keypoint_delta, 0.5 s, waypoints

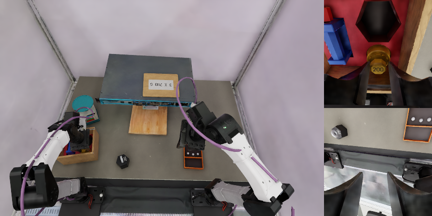R 109 686 290, -29 91 30, 95 32 -5, 46. L -377 889 354, -5 97 24, 99 1 16, 36. Camera 964, 2 82 57, 100 -3 0

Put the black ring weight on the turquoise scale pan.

R500500500496499500505502500 L508415484495497508503492527
